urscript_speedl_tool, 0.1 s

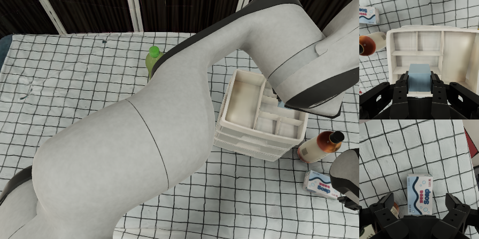R 464 769 104, 0 100 0, -36 0 -93, 85. L 264 577 283, 4 99 13, -96 0 27, 31. Camera 871, 0 93 37, 100 0 0

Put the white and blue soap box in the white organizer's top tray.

speedl(in_tool([-0.002, 0.010, 0.191, 0.00, -0.03, 0.01]), a=5) # right
rq_move(4) # right
speedl(in_tool([0.025, 0.000, 0.148, 0.00, 0.00, 0.00]), a=5) # left
rq_move(254) # left
